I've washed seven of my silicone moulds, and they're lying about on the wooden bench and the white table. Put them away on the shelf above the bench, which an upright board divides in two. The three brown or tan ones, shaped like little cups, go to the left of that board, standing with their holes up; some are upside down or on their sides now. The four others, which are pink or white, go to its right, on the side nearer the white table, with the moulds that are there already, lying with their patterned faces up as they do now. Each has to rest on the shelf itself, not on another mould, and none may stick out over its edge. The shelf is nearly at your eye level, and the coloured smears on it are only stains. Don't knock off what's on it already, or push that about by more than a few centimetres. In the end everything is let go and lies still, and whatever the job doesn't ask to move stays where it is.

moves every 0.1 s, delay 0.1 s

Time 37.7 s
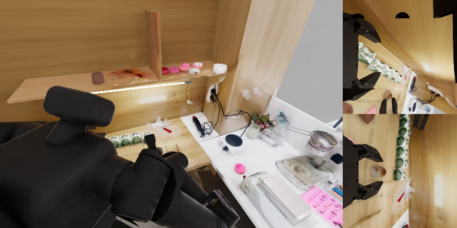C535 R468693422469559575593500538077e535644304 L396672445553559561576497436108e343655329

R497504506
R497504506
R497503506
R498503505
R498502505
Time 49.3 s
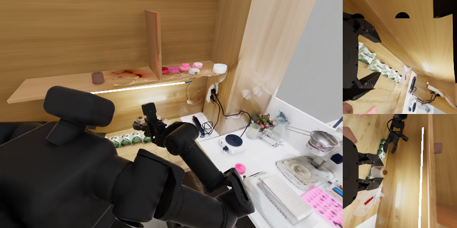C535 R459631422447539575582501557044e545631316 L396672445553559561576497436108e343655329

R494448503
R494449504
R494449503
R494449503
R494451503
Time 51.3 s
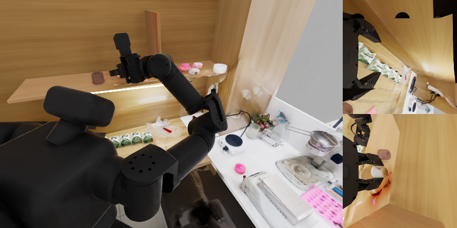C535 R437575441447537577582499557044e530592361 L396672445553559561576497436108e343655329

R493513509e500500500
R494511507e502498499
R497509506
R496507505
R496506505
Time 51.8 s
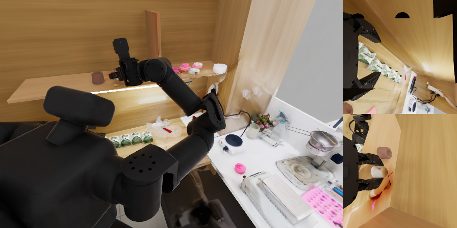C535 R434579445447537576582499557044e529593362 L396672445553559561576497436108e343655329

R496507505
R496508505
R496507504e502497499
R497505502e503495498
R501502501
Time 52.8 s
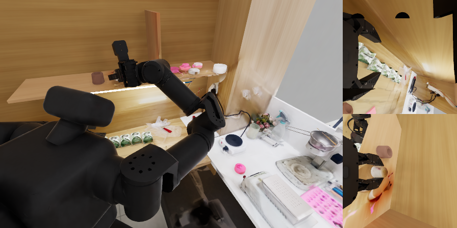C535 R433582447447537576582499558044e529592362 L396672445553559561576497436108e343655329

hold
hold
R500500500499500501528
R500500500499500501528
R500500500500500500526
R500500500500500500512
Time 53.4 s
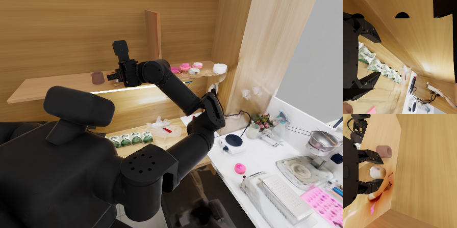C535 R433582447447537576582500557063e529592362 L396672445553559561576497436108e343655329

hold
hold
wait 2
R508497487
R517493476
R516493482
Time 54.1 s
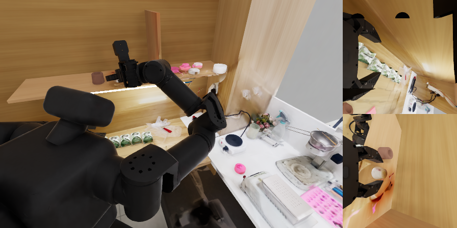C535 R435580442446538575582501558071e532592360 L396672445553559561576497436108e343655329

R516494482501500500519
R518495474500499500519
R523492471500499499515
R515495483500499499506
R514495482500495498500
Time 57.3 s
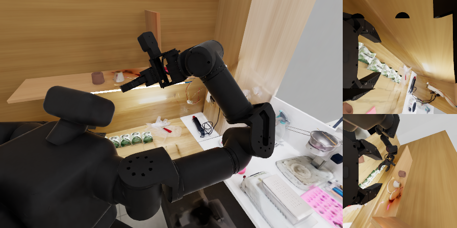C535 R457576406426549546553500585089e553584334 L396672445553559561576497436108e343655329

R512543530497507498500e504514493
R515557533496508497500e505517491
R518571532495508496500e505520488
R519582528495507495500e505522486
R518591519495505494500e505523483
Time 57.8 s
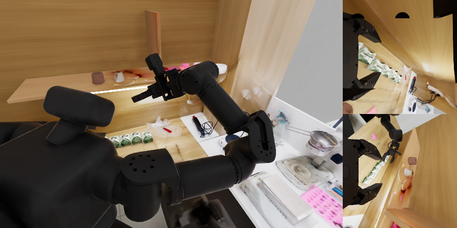C535 R464600422435554553564500577089e555591330 L396672445553559561576497436108e343655329

R516597507495503494500e505523480
R512600494495500494500e505523478
R507600480495497494500e504522477
R500595467494495494500e503520477
R494587457494493495500e502517477
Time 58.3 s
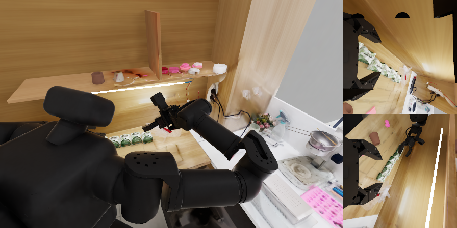C535 R471650421443565551564496577089e557602319 L396672445553559561576497436108e343655329

R489576450495491497500e502515477
R486565446495490499500e501512477
R484553447495491500500e501510480
R485541453496492500500e500507483
R488528463497494501500e500505487
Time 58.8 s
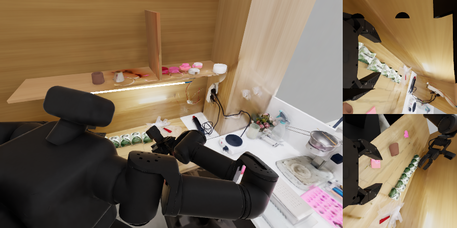C535 R466678399439569539552498586089e558608310 L396672445553559561576497436108e343655329

R493516476498496501500e500502492
R497507489e500501497
R499502497
hold
hold
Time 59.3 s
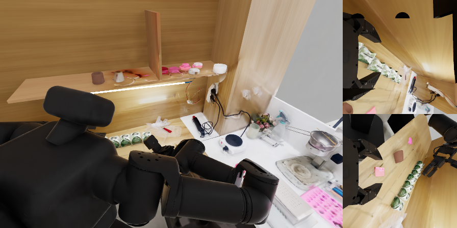C535 R463684391436569534547500588089e558609307 L396672445553559561576497436108e343655329

hold
R495511503500500500486
R491520506500500500486
R492518503499500500489
R493515502499501500495
R494515504
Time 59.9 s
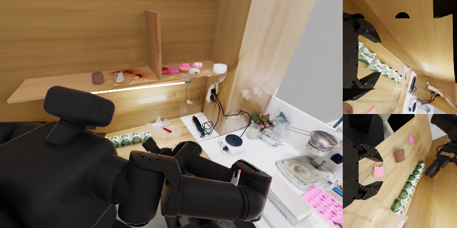C535 R460689393437569534548500588077e556613310 L396672445553559561576497436108e343655329

R493515503
R495512503
R496509502
R496508502
R497508502
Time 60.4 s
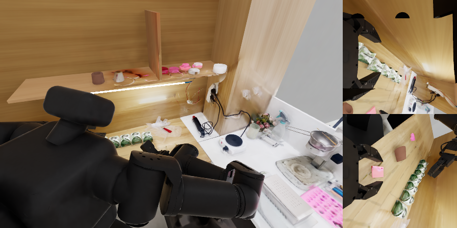C535 R458695394437569535548500588076e554616313 L396672445553559561576497436108e343655329

R497507502
R497507502
R497506502
R499504501500500500460
R500502500500500500460
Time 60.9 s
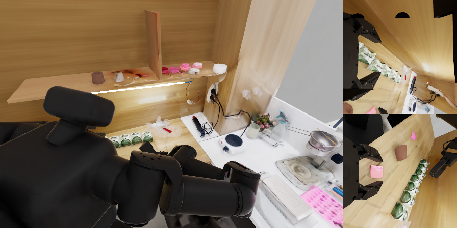C535 R456697395437569534548500588073e553618314 L396672445553559561576497436108e343655329

R500501500500500500460
R500501500500500500460
R500501500500500500460
R500501500500500500460
R500501500500500500460
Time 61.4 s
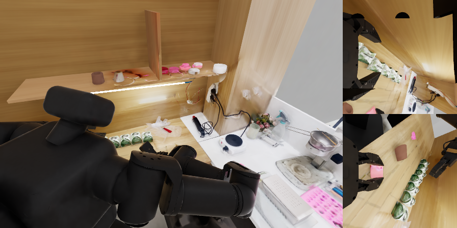C535 R456698395437569535548500588047e554617314 L396672445553559561576497436108e343655329

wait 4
R500483500
R500466500
R505446508
R511439513
R520439520503502499490
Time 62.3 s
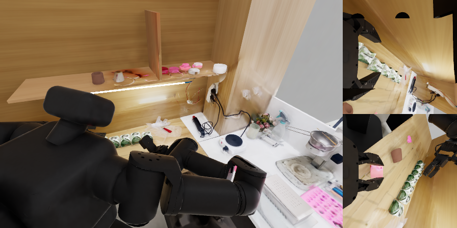C535 R458682395436570533548502588047e556611314 L396672445553559561576497436108e343655329

R525442525503503499490
R529445527502502499490
R530446528502502500490
R532447530503503500490
R532447529502503499490
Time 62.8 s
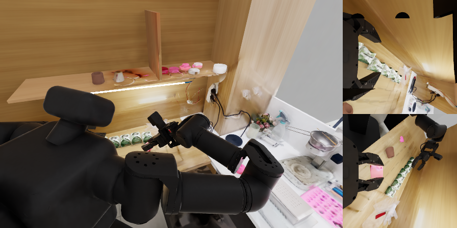C535 R469659405437570535550502586047e559600314 L396672445553559561576497436108e343655329

R531446528502503499490
R530444529503503500490
R529446528502503500490
R529446527502503499490
R528445527502503500490
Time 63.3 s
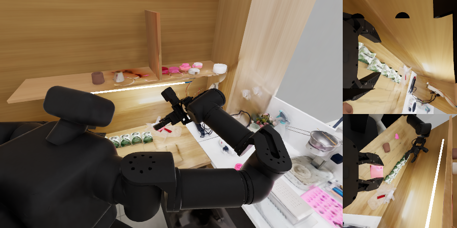C535 R486632418440570538555502584047e559590317 L396672445553559561576497436108e343655329

R528445527502503500490
R529446527502503500490
R528445526502502500490
R528445526502502500490
R527446526502503500490
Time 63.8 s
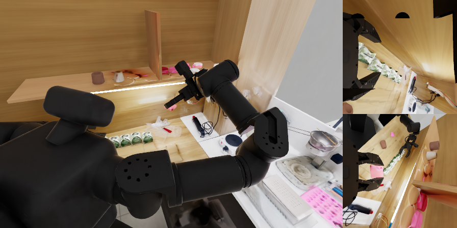C535 R499610429441570540557501582047e556581324 L396672445553559561576497436108e343655329

R527448525501503500490
R528448524
R527447526501503499490
R525447527501503499490
R509459529501502500490
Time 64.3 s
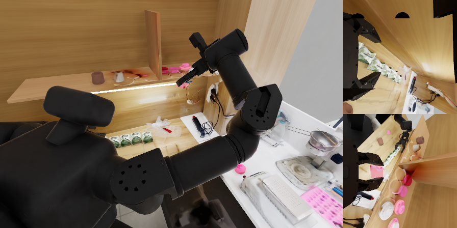C535 R514583443443570543561501579047e548567337 L396672445553559561576497436108e343655329

R496473531
R488481530501501500490
R482490527
R475499524
R472505522
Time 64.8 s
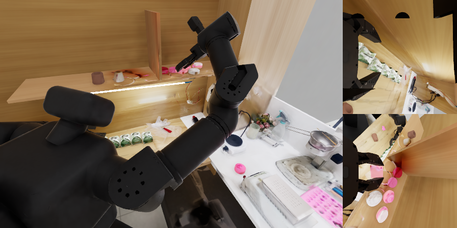C535 R510575456444570545563500578047e536559348 L396672445553559561576497436108e343655329

R478504516
R483507511
R486509510
R487510508
R488507506
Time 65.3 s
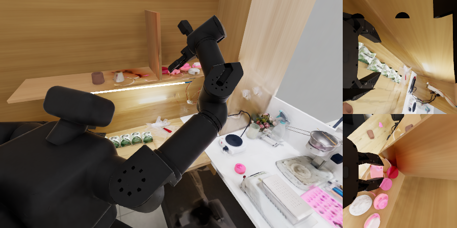C535 R501581464444570545563500578047e530561355 L396672445553559561576497436108e343655329

R492505505
R493504504
R494503504
R494502503
R494502503
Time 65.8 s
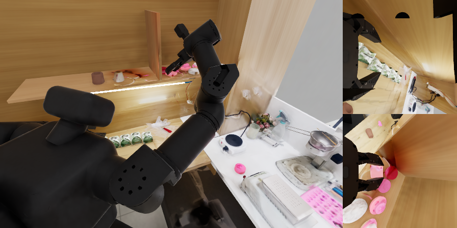C535 R498583466444570545563500578047e529562356 L396672445553559561576497436108e343655329

R494502503
R494502502
R496500501
R497499500
R498499500
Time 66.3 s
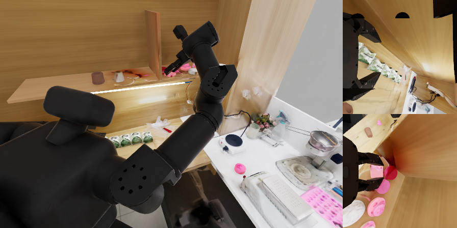C535 R497585467444569545563500578047e529563357 L396672445553559561576497436108e343655329

R498499500
R498499500
hold
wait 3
R500499500500500500514
R500499500500500500514
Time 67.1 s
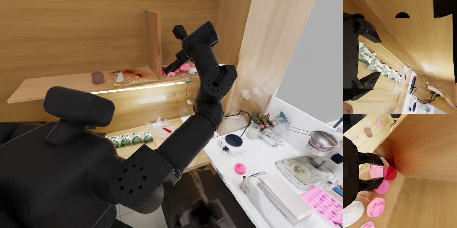C535 R496585467444569545563500578047e529563357 L396672445553559561576497436108e343655329

R500499500500500500512
R501500500500500500506
hold
hold
hold
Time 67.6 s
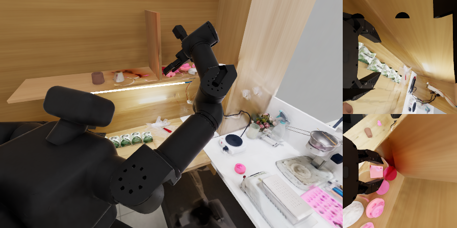C535 R496585467444569545562500578059e529563356 L396672445553559561576497436108e343655329

hold
R512500491
R523500482
R531500477
R529501476500501500500
R528502477
R525502475500507500530
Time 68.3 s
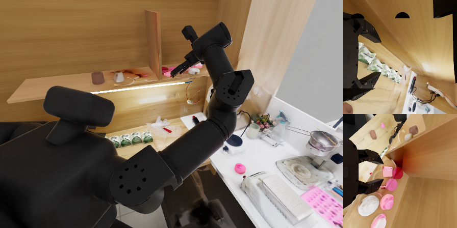C535 R509584457444569546563500578059e540565347 L396672445553559561576497436108e343655329

R523502471501512499530
R515500476501509499523
R515499475502511499509
R516501472502515499500
R519499467502517499500
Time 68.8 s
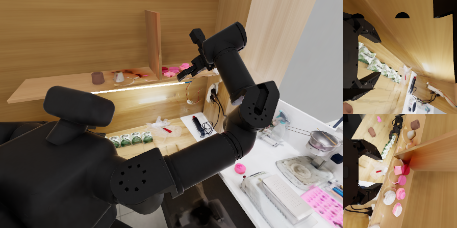C535 R519584444458569559580497560089e550569334 L396672445553559561576497436108e343655329

R518500467502517500500
R518500468503516500500
R519500468503516499500e512504468
R517500471502515499500e511496463
R519500475501515499500
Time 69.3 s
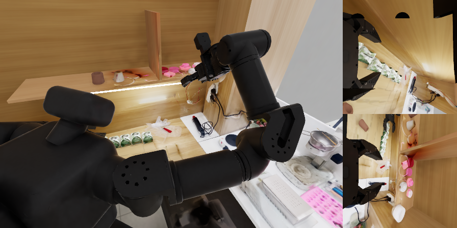C535 R528584429478566572594494534089e557574321 L396672445553559561576497436108e343655329

R515501479501512499500
R508502488500506499500
R507502491500505499500
R506501490500505500500e502495482
R507501489501505500500e502495481
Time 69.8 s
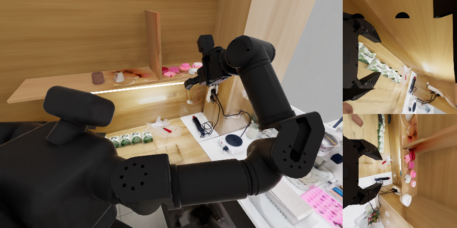C535 R532584422488566574597494521089e559573312 L396672445553559561576497436108e343655329

R507500491501505499500
R505502492500504499500
R503502493500503499500
R504501494500503500500
R504501494500503500500
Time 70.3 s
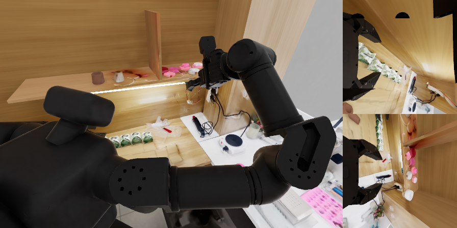C535 R535584418494565576599493514089e559572306 L396672445553559561576497436108e343655329

R504501495
R501501497
R500501498
hold
hold
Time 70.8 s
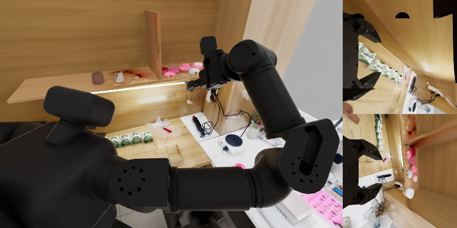C535 R535584417495565576599493512089e559572305 L396672445553559561576497436108e343655329

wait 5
R500501501500501500500e500500500
R499502505500502501500e500500502
R497505510500502503500e500501504
R495507515500503505500e500501506
R496511519500504507500e500501508
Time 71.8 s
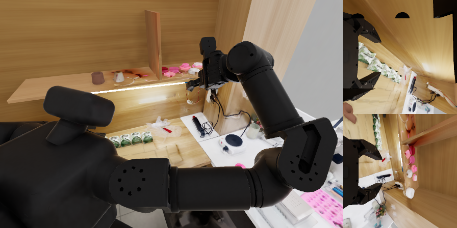C535 R535585420496564577600496508089e559572306 L396672445553559561576497436108e343655329

R496515522499506508500e499502510
R497520525498508508500e499502513
R497524528498509509500e499503514
R500528529498510510500e499504514
R503533528497512510500e498504515
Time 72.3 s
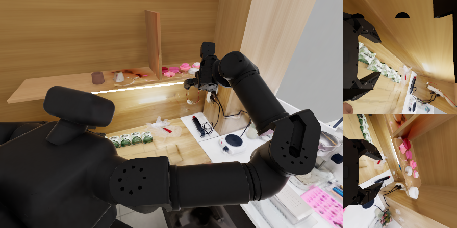C535 R534593433497564577599512494089e559573311 L396672445553559561576497436108e343655329

R507539527496514510500e498504516
R510544525495515510500e497505517
R514549522494517509500e497506518
R518554519494519508500e497506518
R522559513493520507500e496507518
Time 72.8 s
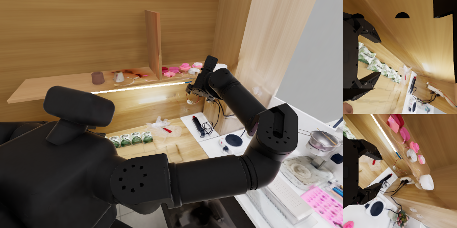C535 R540614446508568572589528465089e558576319 L396672445553559561576497436108e343655329

R526563506492522506500e496508517
R529564500492523504500e495508517
R532566492491523503500e495508517
R535566484491523501500e495508516
R537563477491524499500e495508516
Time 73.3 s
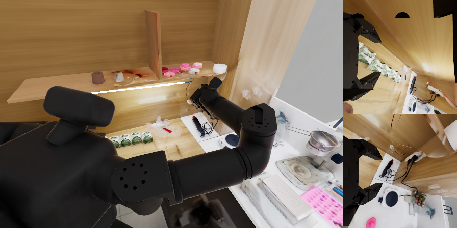C535 R556644445529578556564527428089e556579327 L396672445553559561576497436108e343655329

R536560471490524498500e494509516
R536555466491523497500e494509515
R537550461492523496500e495508513
R536544456492522494500e495508512
R533537455493521493500e495508511
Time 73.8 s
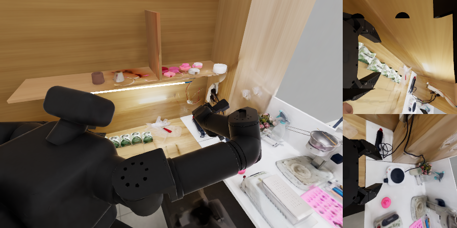C535 R575669427552581527529513405089e553583334 L396672445553559561576497436108e343655329

R530531455493519493500e495508510
R528525456494518493500e495507509
R526519458495516493500e496506508
R522515461495514493500e496505507
R519510465496512493500e496505507
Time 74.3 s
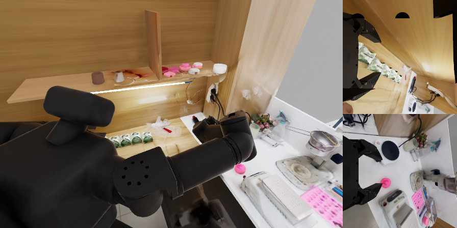C535 R588679407565576504502503400089e551586337 L396672445553559561576497436108e343655329

R515507471497510494500e497505506
R511505477498508495500e497504505
R508503483499506496500e498503504
R504502490499503497500e498502503
R501502495e499502502
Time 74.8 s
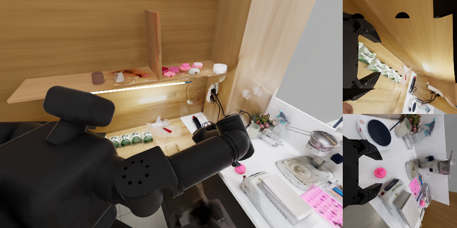C535 R595682395571569491487501401089e550588339 L396672445553559561576497436108e343655329

R500502498
hold
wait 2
R506512497499501500495
R511521496499501500495
R508517496
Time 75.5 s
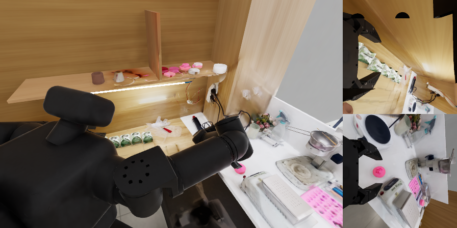C535 R597685394572569490486500401088e550589340 L396672445553559561576497436108e343655329

R506514499
R507513501
R507514499
R505511499
R503509500e501510497
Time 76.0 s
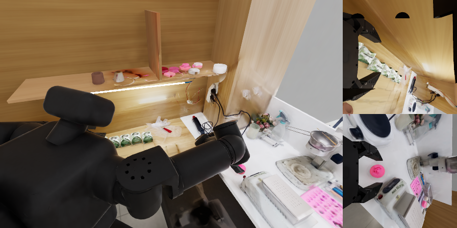C535 R601692393572569489486500401085e549595340 L396672445553559561576497436108e343655329

R503507501e501510496
R503507498
R504506498
R504506499
R503506500
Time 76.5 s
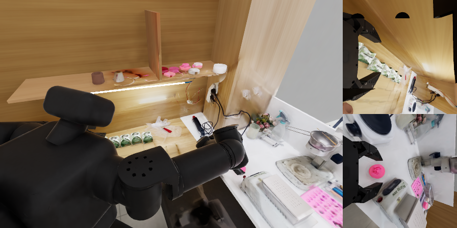C535 R602695392572569490486500401085e549598340 L396672445553559561576497436108e343655329

R501503500500500501460
R499501501500500501460
R500500501500500500460
R500499502501500500460
R500499501501501500460
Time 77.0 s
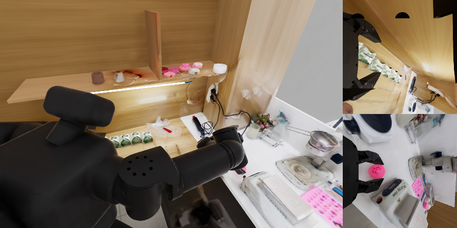C535 R603696392571569489486499401054e549599340 L396672445553559561576497436108e343655329

R500499501500501500460
R500500501500500500460
hold
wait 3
R500483500501500501490
R500466500501499501490
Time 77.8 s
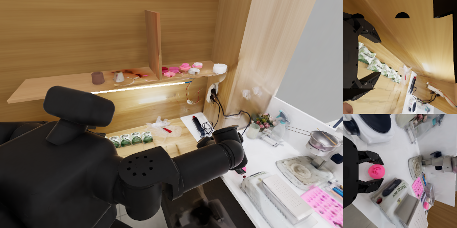C535 R602695392571570489486499401055e550596338 L396672445553559561576497436108e343655329

R497449505502495501490
R491444508502492501490
R481445515502487501490
R474449520501483500490
R469452520501482500490
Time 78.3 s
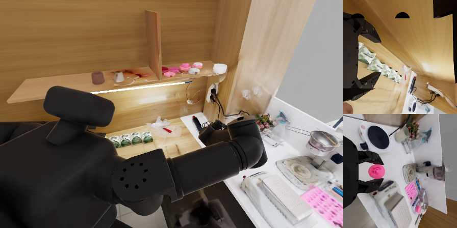C535 R596672397570571502501501400055e555582329 L396672445553559561576497436108e343655329

R468453521501481500490
R468453521501481499490e499467483
R468453521501481499490e497468484
R468453522500480499490
R468452523501480499490
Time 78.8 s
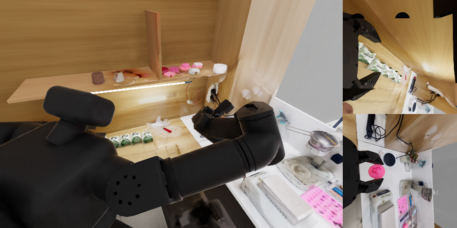C535 R578648409565571528539501408055e555567320 L396672445553559561576497436108e343655329

R468452523501481500490
R468451523502481500490
R468450523502481499490
R467452522501481499490
R467451523501480500490
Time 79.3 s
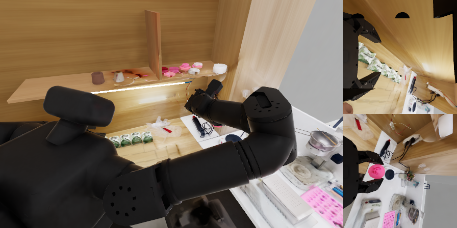C535 R560626420551571549569500427055e553557313 L396672445553559561576497436108e343655329

R468450524502481499490
R469449524502482499490
R467451523501481499490
R469450523502481499490
R468450522502481499490
